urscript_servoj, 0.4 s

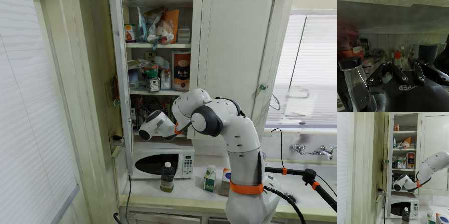R joints 4 22 2 -102 -117 116 -47, 792 -104 521, 68 -73 8, -73 -68 -3, 51. Camera -240 526 978, 77 -52 -37, -55 -83 0
servoj([0.0626, 0.3836, 0.0384, -1.7738, -2.0470, 2.0261, -0.8173])
rq_move(105)

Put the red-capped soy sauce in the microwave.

servoj([0.0635, 0.3715, 0.0280, -1.7702, -2.0432, 2.0596, -0.8577])
rq_move(103)
